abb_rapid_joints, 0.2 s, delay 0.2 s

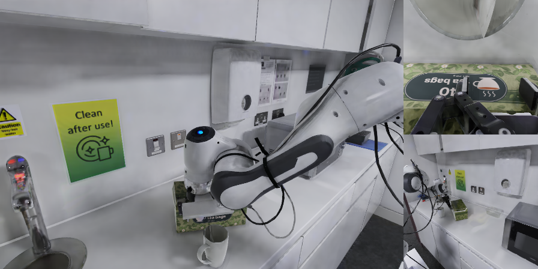R joints 26 22 5 -102 -23 131 73, 609 306 73, 24 -17 -96, 48 88 -3, 68. Camera 148 650 552, 75 -58 -31, -61 -79 0
MoveAbsJ [26.2,22.5,5.1,-102.2,-22.6,130.9,72.9], vmax, fine, tool0;
g_MoveTo 68.2;

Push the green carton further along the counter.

MoveAbsJ [23.6,22.3,5.3,-103.7,-21.4,134.4,69.1], vmax, fine, tool0;
g_MoveTo 68.4;
